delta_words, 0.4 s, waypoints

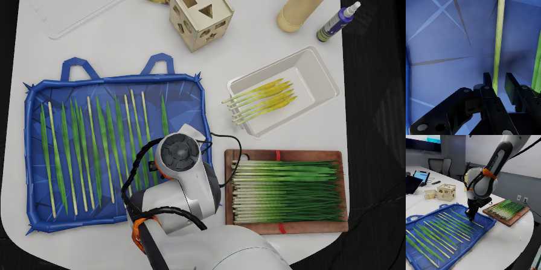R 32 821 53, 0 100 0, -98 0 -17, 23. Camera 853, 15 97 17, 99 -15 0

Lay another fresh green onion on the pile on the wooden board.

R left 1 down 15 away 3 tipaway 0 close 1
